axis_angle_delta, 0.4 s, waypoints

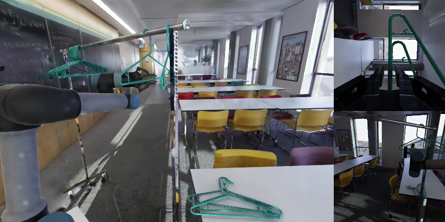R 536 203 645, 83 -55 0, 1 0 100, 22. Camera 37 -504 723, 61 74 -28, 77 -64 -3

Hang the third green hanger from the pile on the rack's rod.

position: -1.3 2.0 0.0; rotation: -0.58 0.62 0.52 0.5; gripper: 2.3
